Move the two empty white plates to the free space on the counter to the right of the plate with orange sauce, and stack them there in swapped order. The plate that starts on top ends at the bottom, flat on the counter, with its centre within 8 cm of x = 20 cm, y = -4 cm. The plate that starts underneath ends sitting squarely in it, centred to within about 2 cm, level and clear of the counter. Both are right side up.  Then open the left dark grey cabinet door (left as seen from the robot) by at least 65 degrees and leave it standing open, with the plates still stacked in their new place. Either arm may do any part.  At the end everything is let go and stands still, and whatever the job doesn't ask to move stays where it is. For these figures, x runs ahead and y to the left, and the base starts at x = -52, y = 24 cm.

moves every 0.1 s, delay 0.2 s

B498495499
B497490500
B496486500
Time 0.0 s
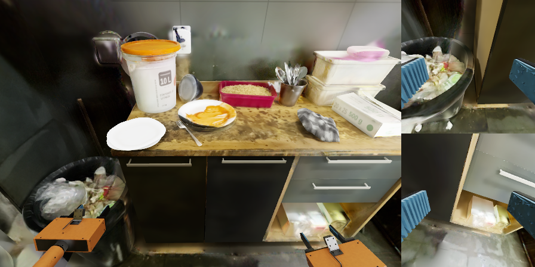C535 R601659337499538592595471513088e623637192 L406656355500536593600500499089e405650210 E500536

B495483500
B494483500
B494482500
B494482500
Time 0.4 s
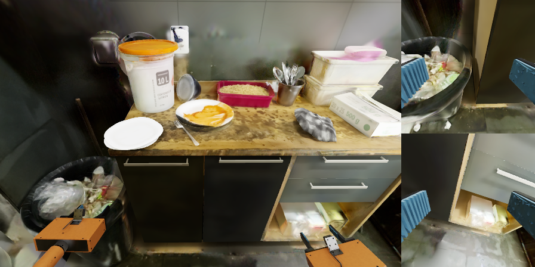C536 R600660332500538592595471512088e620637187 L405656351501536593600500499089e402651206 E500536

B494482500
B494482500
B494483500
B494483500
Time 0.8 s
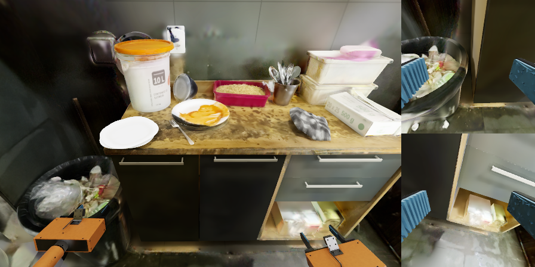C536 R600663333499538592595471513088e621640188 L404659351500536593600500499089e403653206 E500536

B494483500
B494482500
B494482500
B494482500
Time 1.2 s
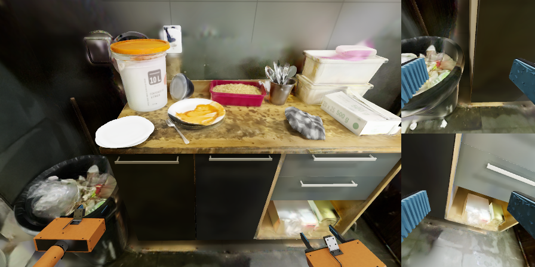C535 R598664335500538592595471512088e618641190 L403660356502536593600500498089e400654211 E500536

B494482500
B494483500
B494483500
B494483500
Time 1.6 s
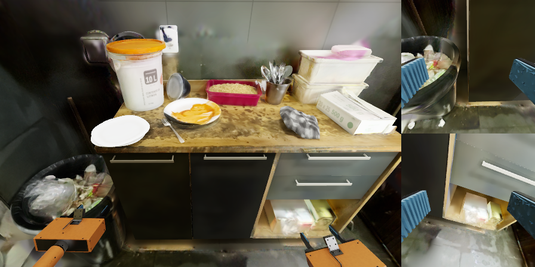C536 R598661335500538592595471512088e618638190 L403657355501536593600500499089e400652210 E500536

B494482500
B494482500
B494482500
B495487500
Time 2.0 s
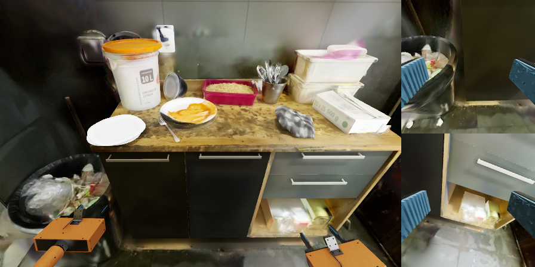C536 R601661337500538592595471512088e621639192 L406658357501536593600500499089e403652211 E500536

B497492500
hold
hold
hold
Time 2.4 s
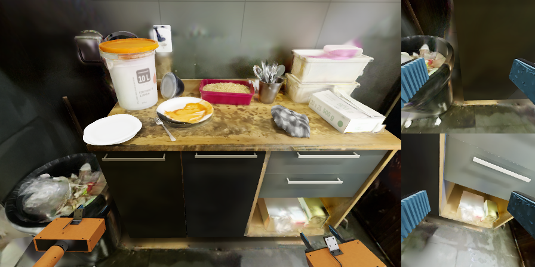C536 R600663334500538592595471512088e620641189 L405660354501536593600500499089e401654209 E500536

hold
L501489502499503507493
L502479504499507515493
L502473506500508517489
L502474505499508516491
L503474507499508516489
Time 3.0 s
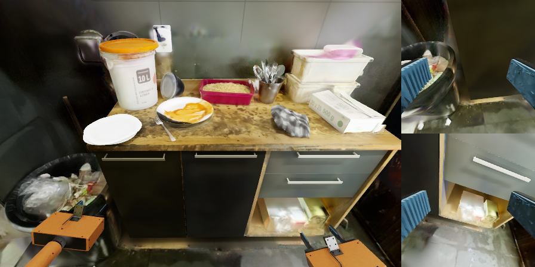C536 R600663334500538592595471512088e620641189 L405655355502538592599514492081e395654213 E500536

L502475507499508516492
L503474508500508516489
L503474508499508517491
L504474509499508517488e469490542
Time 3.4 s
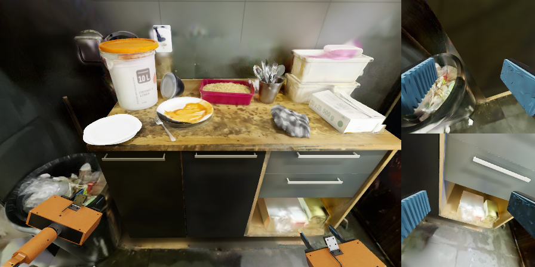C536 R600663334500538592595471512088e620641189 L406645357503541591590538480067e382653226 E500536

L502472510500508516491
L503474510499508516489
L504473511500508517491
L505473512500508517489
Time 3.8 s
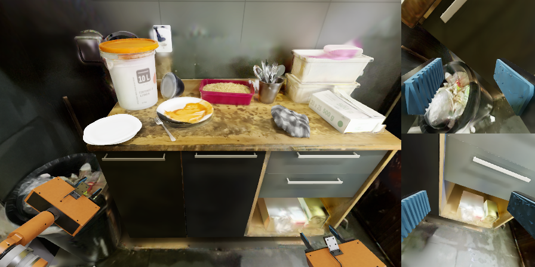C536 R600663334500538592595471512088e620641189 L407634361503544590575559469052e370649243 E500536

L504473512499508516491
L504472512500508516488
L504472512500508516491
L505473513499507516493
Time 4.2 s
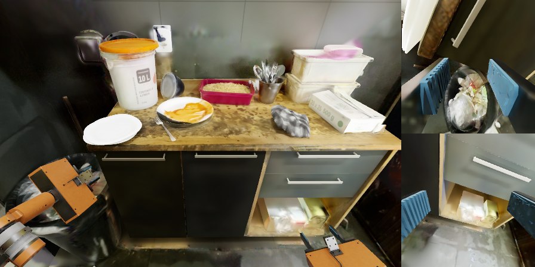C536 R600663334500538592595471512088e620641189 L409624365502547588553575459037e362642263 E500536

L504472514500507517495
L505471515500508516500e489465542
L505472515500508516500e490463540
L504472515500508517500
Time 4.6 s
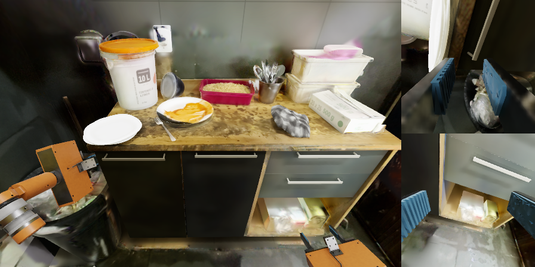C536 R600663334500538592595471512088e620641189 L411613370501549587527584453029e358630282 E500536

L505472516499507516500
L503483510500504509500
L501493503
hold
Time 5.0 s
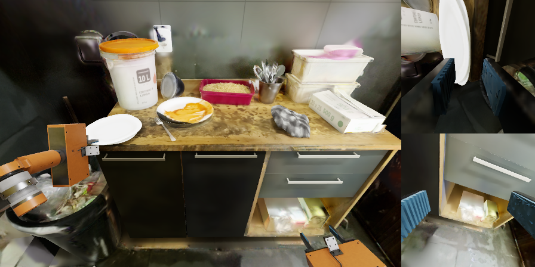C536 R600663334500538592595471512088e620641189 L413603376499550586502586450028e356616296 E500536

hold
hold
L500504503501500500490
L500507506501500500490
L500509507501500500495
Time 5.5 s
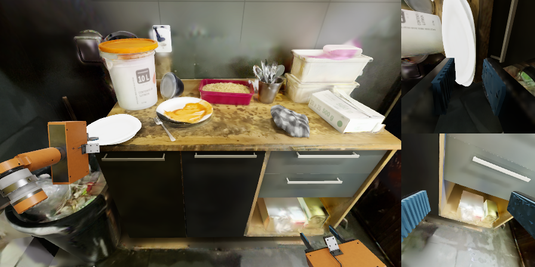C536 R600663334500538592595471512088e620641189 L413602377499549587501587451026e356615297 E500536

L500507507
L499507505
L500505505501500500500
L500505504
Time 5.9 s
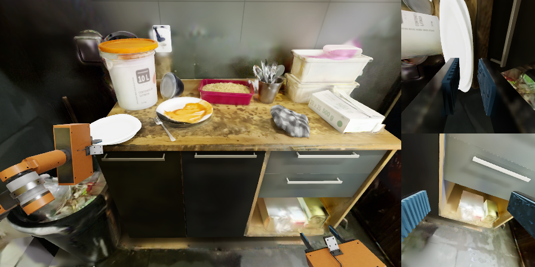C536 R600663334500538592595471512088e620641189 L414606380500548588501588452019e355617295 E500536

L499505503
L500504504
L500503504501500500500
L500502502
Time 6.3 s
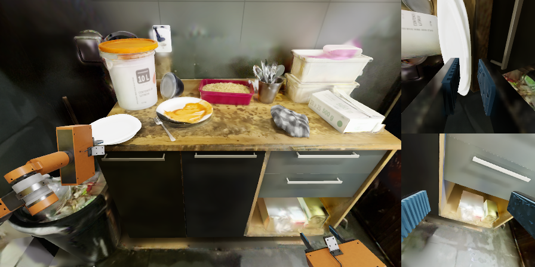C536 R600663334500538592595471512088e620641189 L414608381500548588501588452019e355618293 E500536

L500502502
L500502503
L500502503
L500502503
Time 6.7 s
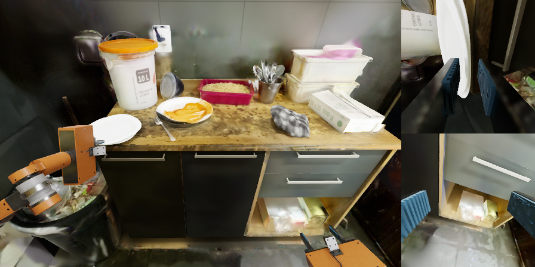C536 R600663334500538592595471512088e620641189 L414609383500547588501588453019e355619293 E500536

L500501503
L500501503
L500502504
L499502504e496496500
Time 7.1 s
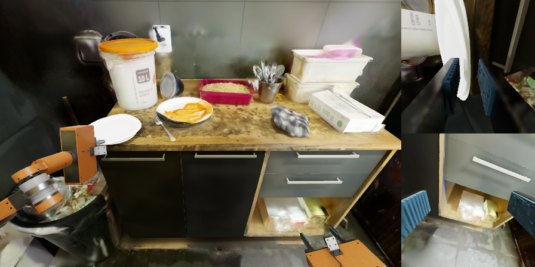C536 R600663334500538592595471512088e620641189 L414610384499547588500588453019e355619293 E500536

L500501503e496496500
L500501503
L500501502
hold
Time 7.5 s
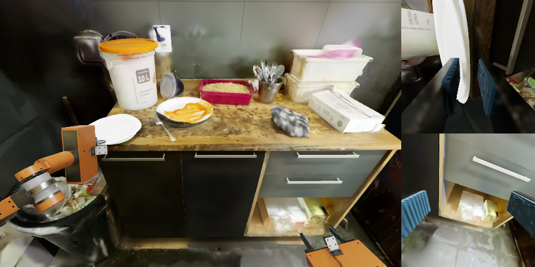C536 R600663334500538592595471512088e620641189 L413611386499547588500588453019e354618293 E500536

hold
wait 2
L500500501500500500481
L500500501500500500481
L500500500500500500491
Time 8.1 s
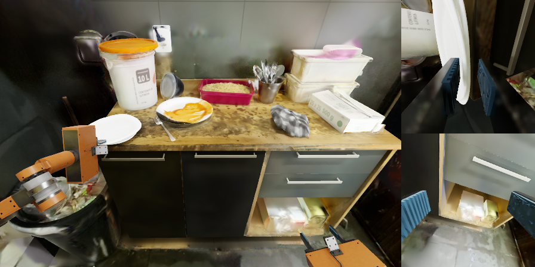C536 R600663334500538592595471512088e620641189 L413610386499547589500589453014e354618293 E500536

L500500500500501500494
L500500500500501500494
L500500500500500500494
L500494500506500500494
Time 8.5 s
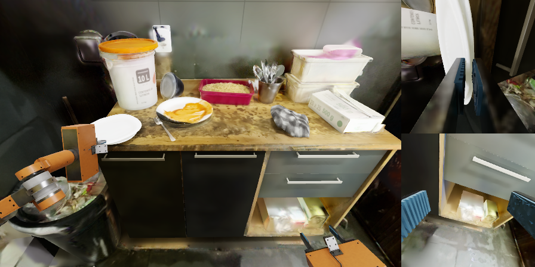C536 R600663334500538592595471512088e620641189 L413610386500546589501589454007e354618292 E500536

L500489500512500500494
L505482497511501500494
L509473495510501499495
L519468495507503499500
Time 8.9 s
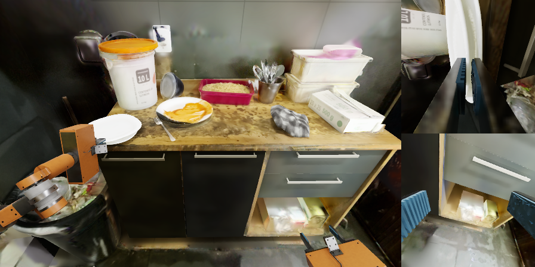C536 R600663334500538592595471512088e620641189 L414607386500537593500593463005e354621290 E500536

L529468495503505499500
L536465496502506499496
L538464496501507499496
L539463496501507499496e538492532
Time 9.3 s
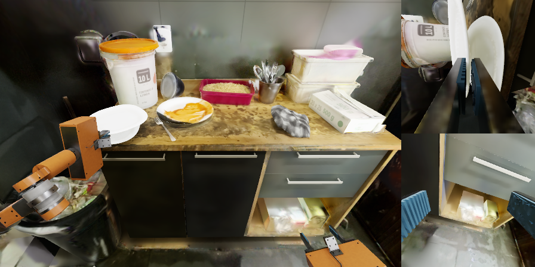C536 R600663334500538592595471512088e620641189 L423595384504530595498595470005e360620296 E500536

L539463497501507499496e543493531
L541465496501507498496
L539464496501506499496
L523478498501504499496
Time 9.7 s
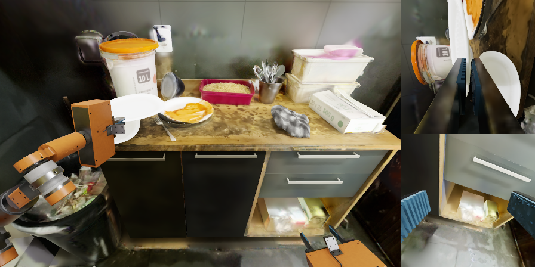C536 R600663334500538592595471512088e620641189 L440581382514530594495595471005e375616309 E500536

L506491500e508501502
Le504504499
hold
hold
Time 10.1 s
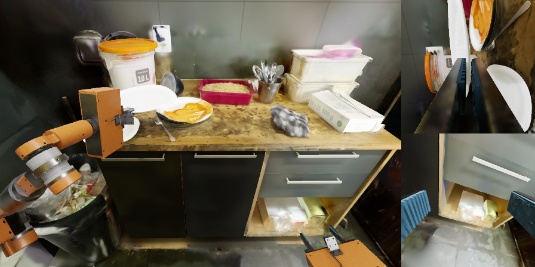C536 R600663334500538592595471512088e620641189 L448574381519529594494596472005e383611316 E500536

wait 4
L504501502e502501500
L517505507500504501496e507503500
L533512513499508503496e513507500
L545518519498510503496e520508500
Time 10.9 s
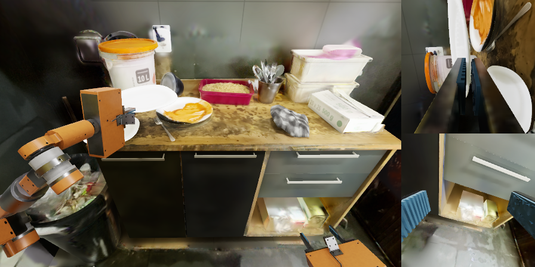C536 R600663334500538592595471512088e620641189 L450574382520529594494596472005e385612316 E500536

L557522522498513503496e525510500
L565526522499514503496e529512499
L570529520499515502496e532512498
L572531517498516501496e534512496
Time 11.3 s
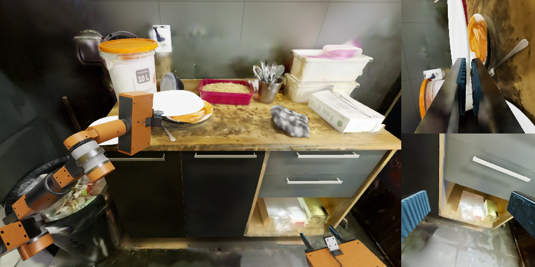C536 R600663334500538592595471512088e620641189 L472582391535531588484595472005e393616316 E500536

L570531514498515499496e534511495
L567529511499514498496e533510494
L561527507500513497496e530508494
L553523504500511496496e527506494
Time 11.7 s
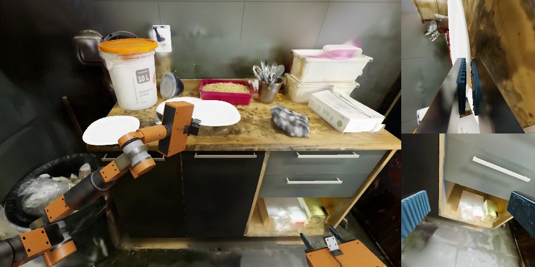C536 R600663334500538592595471512088e620641189 L503595398555533577478594476005e407621314 E500536

L542518502500508497496e523504495
L530512501500505498496e518502496
L518507500500503498496e510501498
L506502500e503501499
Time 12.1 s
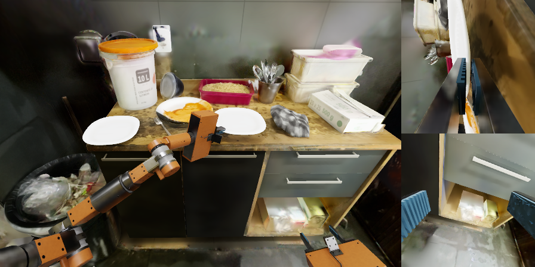C536 R600663334500538592595471512088e620641189 L524604400567529568479596479005e418623312 E500536

hold
hold
hold
hold
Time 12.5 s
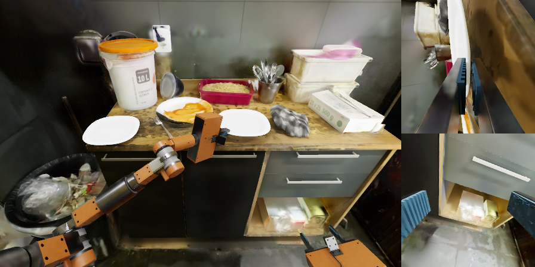C536 R600663334500538592595471512088e620641189 L527605400569528567480596480005e420624311 E500536

L501503499
L500506500
L500507500499500501496
L500506499
L500504500
L500504500e505505495
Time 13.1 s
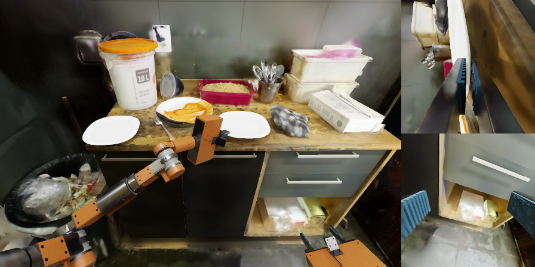C536 R600663334500538592595471512088e620641189 L527608400569529566479596479005e420625311 E500536

L500504500e506505494
L501504499
L500503500
L500504500
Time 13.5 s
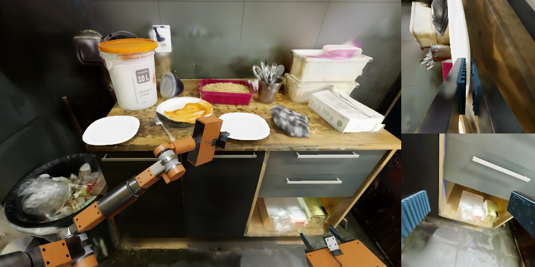C536 R600663334500538592595471512088e620641189 L527609400569529566479596479005e421626309 E500536

L500504500499500501496
L500504500
L501503500
L500503499
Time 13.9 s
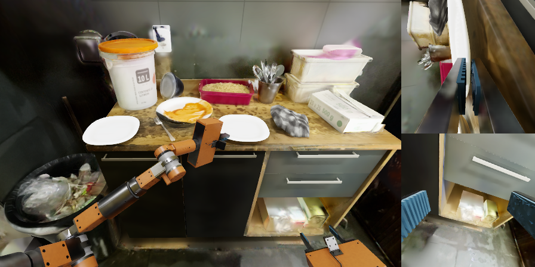C536 R600663334500538592595471512088e620641189 L527611400569530566479595478005e421626309 E500536

L500504499
L500504500e504504495
L500503500e505503496
hold
